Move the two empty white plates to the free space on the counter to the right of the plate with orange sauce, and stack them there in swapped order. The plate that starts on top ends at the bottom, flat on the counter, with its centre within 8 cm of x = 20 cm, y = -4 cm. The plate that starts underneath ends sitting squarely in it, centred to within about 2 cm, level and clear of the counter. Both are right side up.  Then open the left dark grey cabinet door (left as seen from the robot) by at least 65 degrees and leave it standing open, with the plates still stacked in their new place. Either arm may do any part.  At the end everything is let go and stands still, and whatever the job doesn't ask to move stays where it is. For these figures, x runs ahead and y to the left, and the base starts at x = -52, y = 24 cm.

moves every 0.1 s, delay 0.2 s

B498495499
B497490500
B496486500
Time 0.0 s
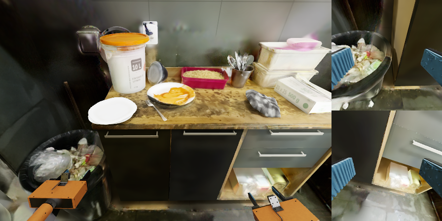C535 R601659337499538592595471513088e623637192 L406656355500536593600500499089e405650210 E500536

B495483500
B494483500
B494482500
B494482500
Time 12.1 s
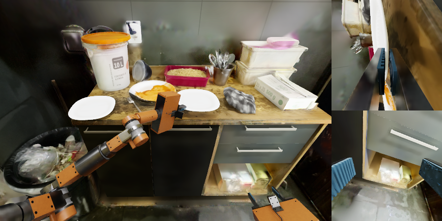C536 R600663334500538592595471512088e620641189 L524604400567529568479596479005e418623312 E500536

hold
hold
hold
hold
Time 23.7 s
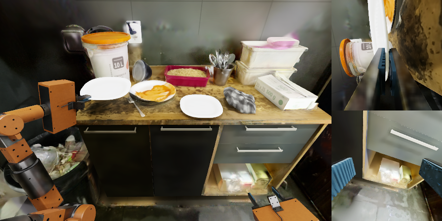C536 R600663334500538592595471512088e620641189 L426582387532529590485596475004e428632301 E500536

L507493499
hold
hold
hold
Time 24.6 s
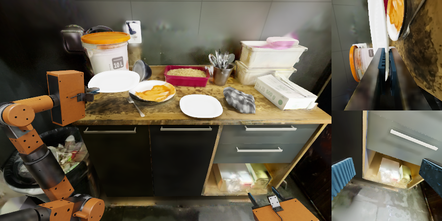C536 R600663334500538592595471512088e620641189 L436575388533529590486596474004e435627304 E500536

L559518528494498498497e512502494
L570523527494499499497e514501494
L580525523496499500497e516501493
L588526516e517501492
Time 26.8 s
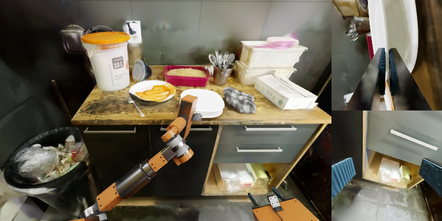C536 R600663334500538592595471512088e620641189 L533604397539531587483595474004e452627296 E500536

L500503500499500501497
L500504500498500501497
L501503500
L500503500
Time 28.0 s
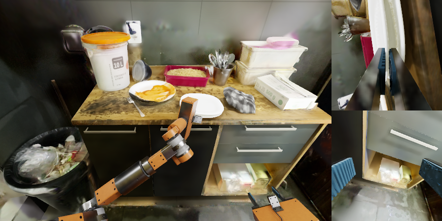C536 R600663334500538592595471512088e620641189 L533608397538536585482593469004e450625300 E500536

hold
L500500500493500504514
L500500499486500507508
L500494498485500506505
L499494497485500506500e508462524
L498495494491499502500e497478519
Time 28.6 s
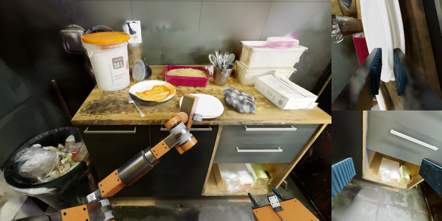C536 R600663334500538592595471512088e620641189 L533608396535550579475587457013e454619303 E500536

L494495492498497499500
L495500489498497497500
L493492481504499496508
L489482473511500495508e480524494
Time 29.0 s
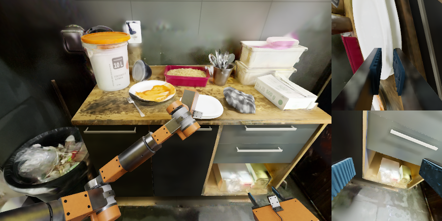C536 R600663334500538592595471512088e620641189 L531607393532560573474580446014e454612308 E500536

L487482471511500495511e480524492
L486483473510500496509
L493491485505500497500
L499500496
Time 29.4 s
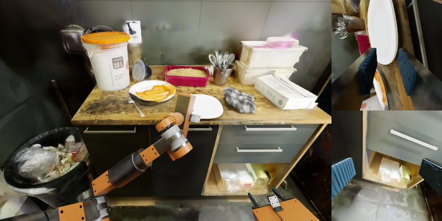C536 R600663334500538592595471512088e620641189 L527599382536546581481589458028e449620305 E500536

hold
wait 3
L498502501500500499500e499504497
L490506503500501496500e496515487
L478513504500501493500e491529474
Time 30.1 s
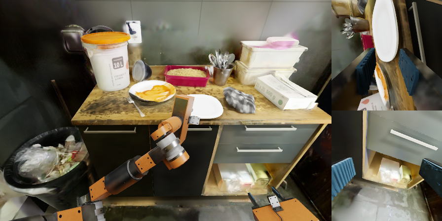C536 R600663334500538592595471512088e620641189 L526598380537543582482590460029e447624302 E500536

L462521506501499491500e487539461
L444527508503496491500e484544449
L426533506504493493500e482544438
L413536500505490496500e482540432
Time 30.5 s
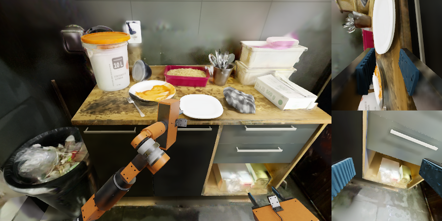C536 R600663334500538592595471512088e620641189 L513603382541536584493593463029e443636290 E500536

L405536494506487500500e483533429
L405534487506487504500e484525431
L414528481505488506500e486517439
L433521480503490506500e489510453
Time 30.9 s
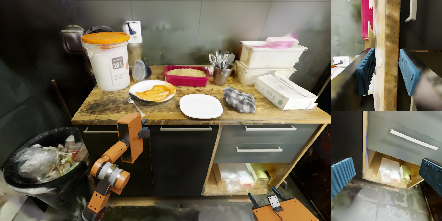C536 R600663334500538592595471512088e620641189 L475616382528525593501596473029e436652262 E500536

L460512487502494505500e494504472
L486505495e498501489
L498501499
hold
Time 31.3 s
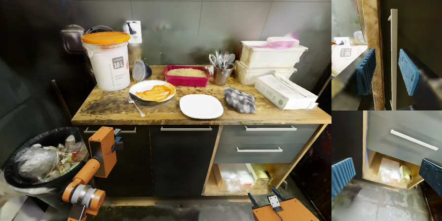C536 R600663334500538592595471512088e620641189 L450623376514522596497597478029e432656245 E500536

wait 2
L500503505502500499500
L500506510505500499500
L499508511506500499500
L499509511506500499500
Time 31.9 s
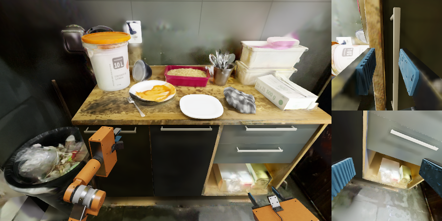C536 R600663334500538592595471512088e620641189 L451622378515519597497598482029e431656244 E500536

L499510511505500499500
L499509509504500499500
L499505510504500499496
L499503513503500499500
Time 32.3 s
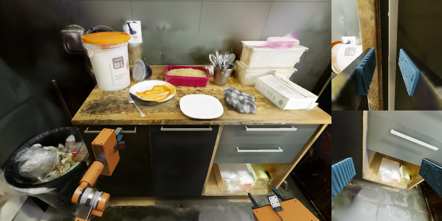C536 R600663334500538592595471512088e620641189 L450626383515510598499600490029e430657241 E500536

L499503513503500500500
L500501512503500500500
L500501506501500500473
L500500501500499500473
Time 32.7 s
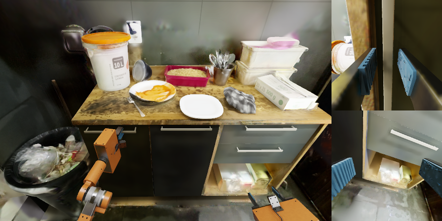C536 R600663334500538592595471512088e620641189 L450628387515504599500600496027e430657242 E500536

L500500500500500500484
L500500500500500499489
L500500500500500500489
L501500500500500500489
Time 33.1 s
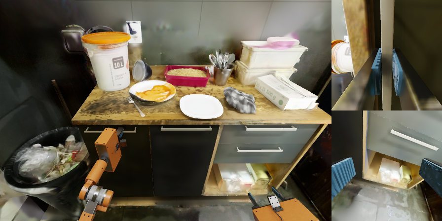C536 R600663334500538592595471512088e620641189 L450628388515504599500600496011e431656243 E500536

L499499494500503500490
L497500489500505500490
L497500487501506500490
L497500486500506500490
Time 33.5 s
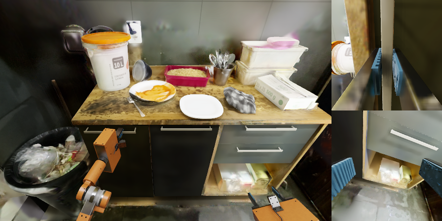C536 R600663334500538592595471512088e620641189 L450628387518504598500600496011e427657243 E500536

L497500489500505500490
L497500490500505500490
L496500488500505500490
L495500487500506500490
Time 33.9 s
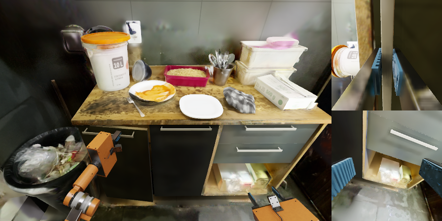C536 R600663334500538592595471512088e620641189 L449628382526504596500600496011e413659241 E500536

L495500487500506500490
L496500489500505500490
L495501490500505500490
L494500489500505500490
